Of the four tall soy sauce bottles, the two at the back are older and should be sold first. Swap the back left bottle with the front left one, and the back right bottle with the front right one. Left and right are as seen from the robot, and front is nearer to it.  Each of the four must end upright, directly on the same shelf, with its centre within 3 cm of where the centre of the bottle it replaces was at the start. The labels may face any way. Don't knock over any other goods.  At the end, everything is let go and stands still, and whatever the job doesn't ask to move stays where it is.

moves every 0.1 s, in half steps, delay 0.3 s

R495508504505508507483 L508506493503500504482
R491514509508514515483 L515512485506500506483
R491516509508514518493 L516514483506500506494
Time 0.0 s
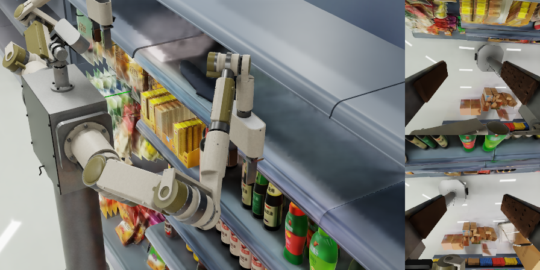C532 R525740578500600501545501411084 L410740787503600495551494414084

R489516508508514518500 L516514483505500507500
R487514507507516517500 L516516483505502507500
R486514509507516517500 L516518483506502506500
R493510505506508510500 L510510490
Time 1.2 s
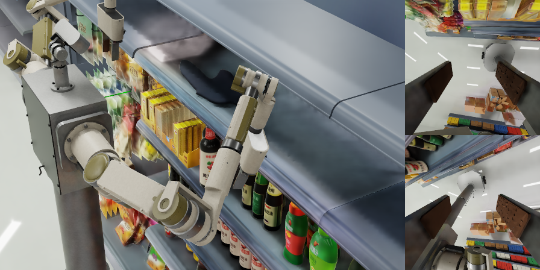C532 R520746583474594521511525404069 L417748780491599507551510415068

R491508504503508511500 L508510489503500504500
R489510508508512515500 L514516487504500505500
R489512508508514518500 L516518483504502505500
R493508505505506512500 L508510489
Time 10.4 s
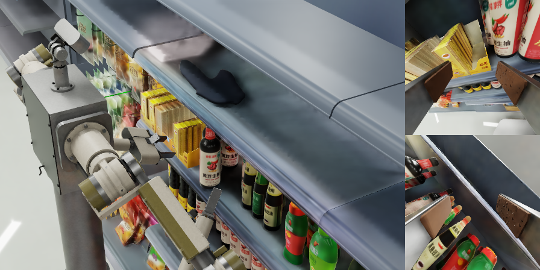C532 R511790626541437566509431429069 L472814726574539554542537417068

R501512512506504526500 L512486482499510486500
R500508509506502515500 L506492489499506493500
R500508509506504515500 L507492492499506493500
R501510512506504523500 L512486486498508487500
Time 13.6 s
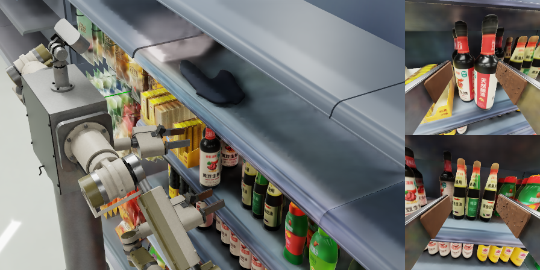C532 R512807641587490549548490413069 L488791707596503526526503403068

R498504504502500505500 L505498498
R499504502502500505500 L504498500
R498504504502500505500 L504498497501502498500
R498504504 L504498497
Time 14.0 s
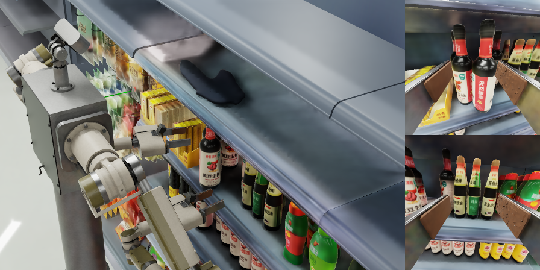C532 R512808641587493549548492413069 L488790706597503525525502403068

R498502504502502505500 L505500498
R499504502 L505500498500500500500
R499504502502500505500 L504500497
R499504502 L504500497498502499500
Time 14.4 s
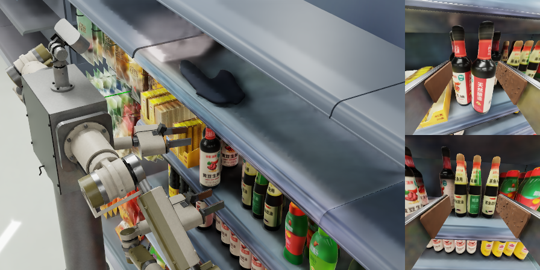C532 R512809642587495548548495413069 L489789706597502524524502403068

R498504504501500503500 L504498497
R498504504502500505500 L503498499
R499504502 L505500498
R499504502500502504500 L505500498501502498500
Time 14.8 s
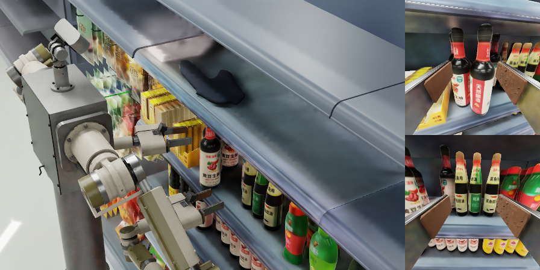C532 R512809642587497548548497413069 L489788705597501523523500403068

hold
hold
hold
hold
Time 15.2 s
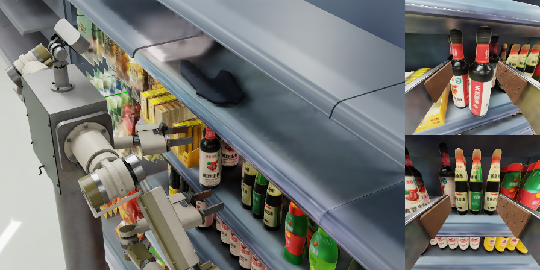C532 R512810643588499548548499412069 L490788705597500522522499403068

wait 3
L513498498
L523496494500496500500
L528494495
L529492493498498499500
L528494495500496500500
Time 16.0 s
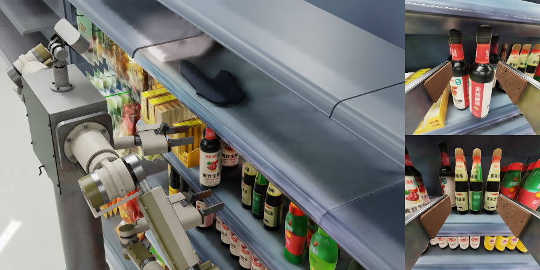C532 R512810643588500548548499412069 L493787704597500524524500403068

L516496495
L516494495
L522496498500496500500
L523494499
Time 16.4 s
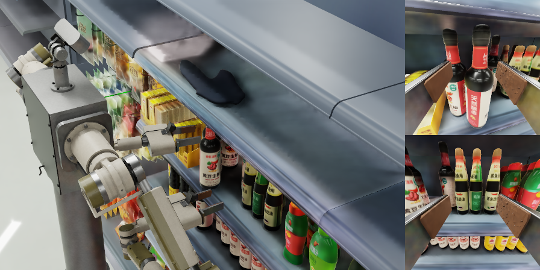C532 R512810643588500548548499412069 L497786703597500525525500403068

L522494496498496499500
L522496498
L513496498
L512498499500496500500
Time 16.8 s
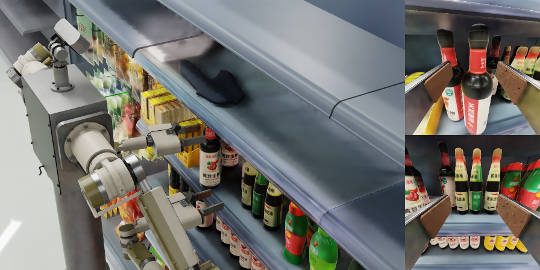C532 R512810643588500548548499412069 L502786703596500528528500404068

L513500500
L513500500500496500500
L514500503
L513498500500496500500
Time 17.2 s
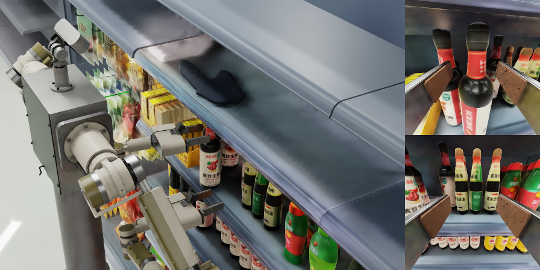C532 R512810643588500548548499412069 L505785703595500530530500405068

L511498501
L509500500
L508500502500498500500
L508500502
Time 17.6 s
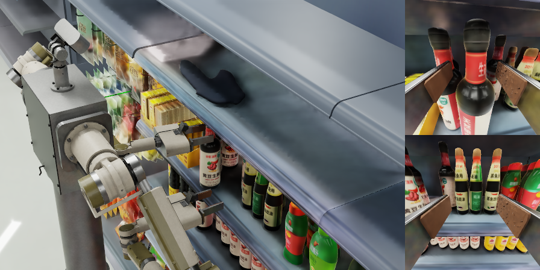C532 R512810643588500548548499412069 L507785704594500533533500406068

L508500502500496500500
L505500503
L506498501
L506500501
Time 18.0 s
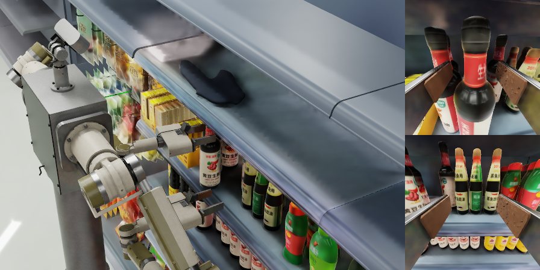C532 R512810643588500548548499412069 L509786704594500535535500406068

L504500500500498500500
L504500502
L504500500
L505500503500498500500
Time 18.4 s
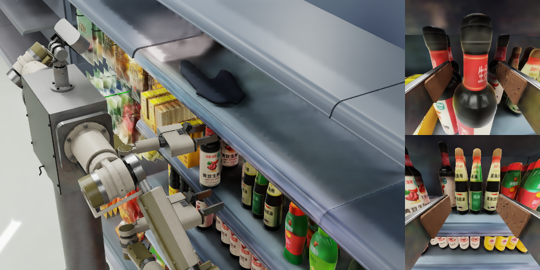C532 R512810643588500548548499412069 L510786705593500536536500407068

L504500502
L503500499500498500460
L500500500500500500460
L500500500500500500460
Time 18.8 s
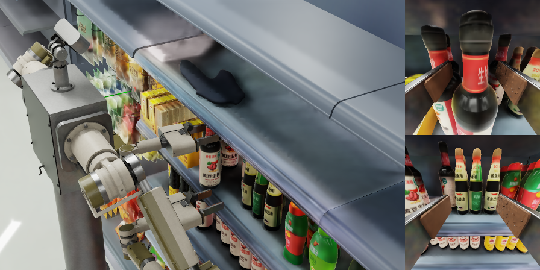C532 R512810643588500548548499412069 L511785705593500537537500407068

L500500500500500500465
L500500500500500500467
L500500500500500500467
L500500500500500500467
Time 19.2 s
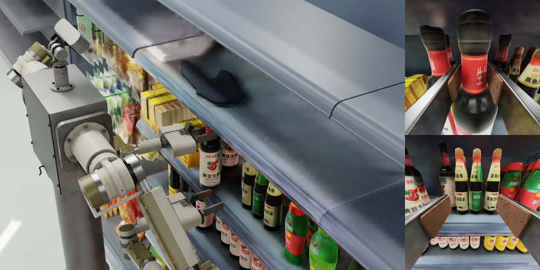C532 R512810643588500548548499412069 L511786705593500537537500407034

L500494500
L500490500
L500494500
hold
hold
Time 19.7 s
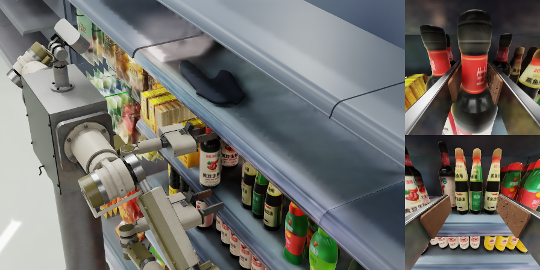C532 R512810643588500548548499412069 L511786705593501537537500407034

hold
L500496500
L500494500
hold
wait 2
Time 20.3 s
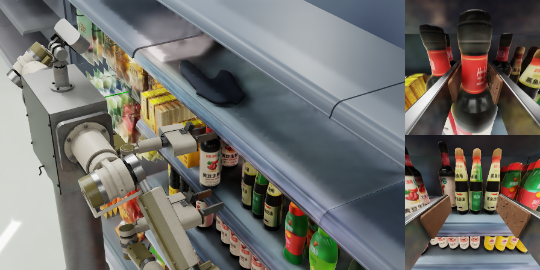C532 R512810643588500548548499412069 L511786705593502537537500407034

hold
L499494497
L498492495
L487494491
L475498491
L473500492500502500490
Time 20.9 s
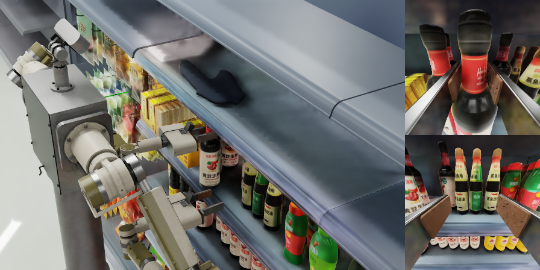C532 R512810643588500548548499412069 L511785705593502538538500407034

L473500492
L472500494
L472500494498502499490
L473500495
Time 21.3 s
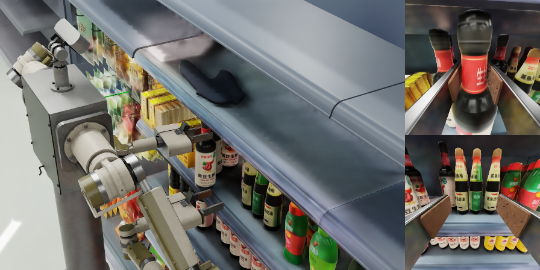C532 R512810643588500548548499412069 L506785703593502537537500407034

L472502496500502500490
L471502495
L471500495500502500490
L472500496
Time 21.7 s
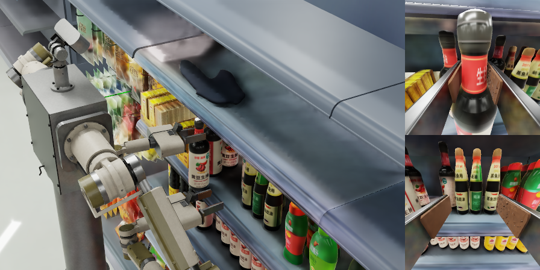C532 R512810643588500548548499412069 L500785702593502536536500407034

L472500496500502500490
L472500496
L471500498501502498490
L471500498
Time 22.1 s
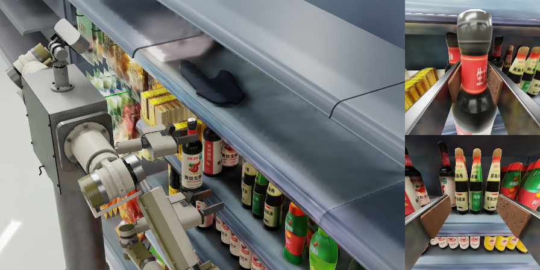C532 R512810643588500548548499412069 L494785701594502535535500406034

L473502499500502500490
L475502500
R499498502 L476508503
R499496502 L478514504500502500490
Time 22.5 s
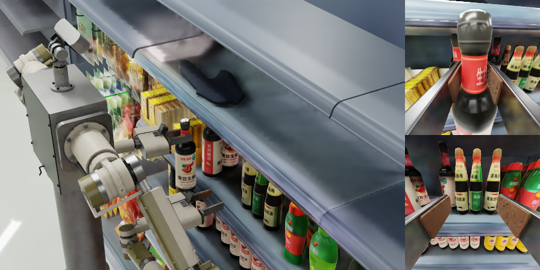C532 R512810643588500548548499412069 L488785701594502533533500406034

R501496503 L480518503
R500490509502502501500 L485514503
R500482516 L489510503
R500478521 L491508504
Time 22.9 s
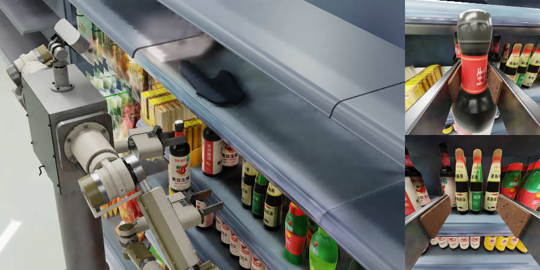C532 R511810643588500548548499412069 L484788701595502532532501405034

R498476520500502500500 L493508505
R500480516 L494508503500502500490
R499480518502504501500 L495506502
R499478518 L496504503
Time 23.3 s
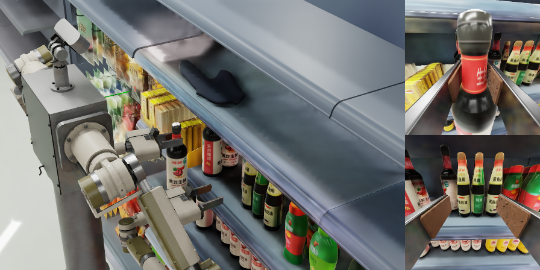C532 R511806647589500546546499411069 L482790702595502532532501405034

R500478521 L496504503
R501478519501502498500 L496506503
R500478521 L496506503
R500478521500502500500 L496504503
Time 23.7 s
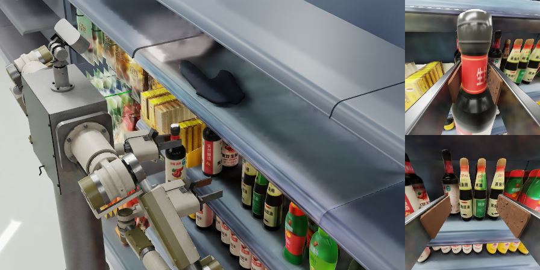C532 R511802650589500545545500411069 L481791703595502532532501405034

R501486512
R500486513 L496502503
R502482517 L496506503
R503478520 L496508503
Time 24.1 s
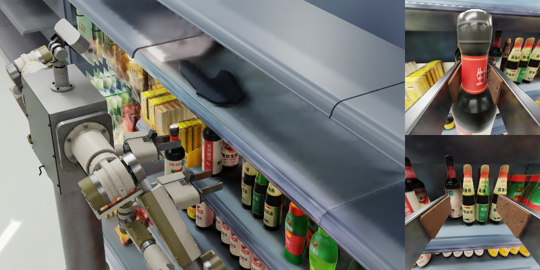C532 R512798654590500543543500410069 L480793703595502532532501405034

R502478522 L496506503500502500490
R502478522502502501500 L495506504
R501478519 L497506505
R503480520 L497510505
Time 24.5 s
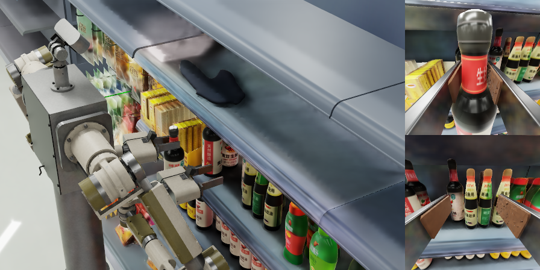C532 R512794657590500543543500410069 L480794703595502531531501405034

R506482522 L494512506
R507480524 L493516508
R506480523 L493516508500502500490
R505482521 L494514506
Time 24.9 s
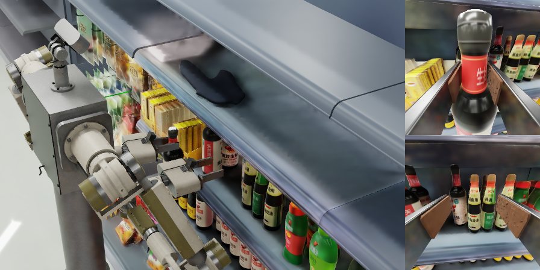C532 R513790661591500542542501409069 L479796705595502531531501405034

R505486516 L494512506
R507488513500502500500 L497512505
R511494517500504500500 L495518509
R514496524500506500500 L494522511501502498490
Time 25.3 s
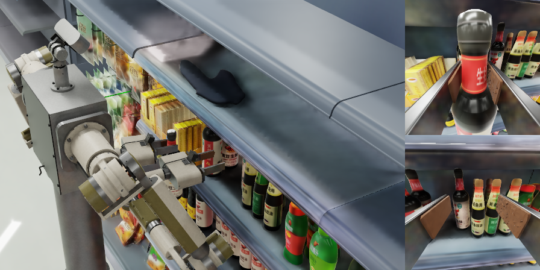C532 R514786666591500542542501409069 L477800706595502530530500405034

R514498525501506498500 L492524511
R513496527501506498500 L493524512
R514498524500506500500 L493524512500502500490
R514496525500506500500 L493524512
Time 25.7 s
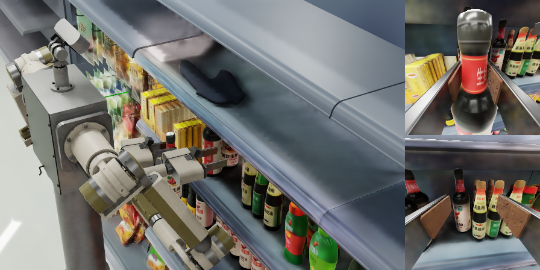C532 R517786670592500539539500408069 L476804708596502529529500404034

R516498525500508500500 L493524512
R516498525502508501500 L494524511
R516498525500506500500 L493524512500502500490
R516498525501506498500 L493526512
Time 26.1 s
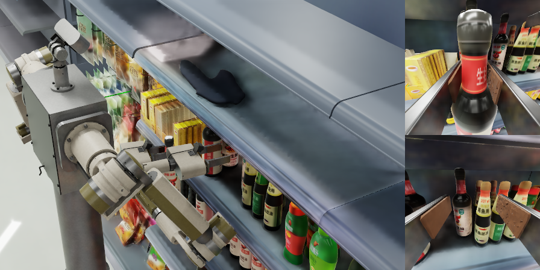C532 R520786675594500534534500406069 L475809710596502528528500404034

R509498514 L496514507
R509498514500506500500 L496514507
R516500517500508500500 L497520510
R517496523500508500500 L496526512500502500490
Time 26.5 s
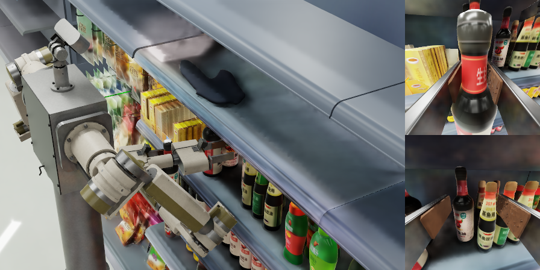C532 R523786679596499530530500404069 L474814712596502527527500404034

R517498523500508500500 L493524512
R517498523500506500500 L493524512
R511498513 L496514507
R512496511501504498500 L497512505500502500490
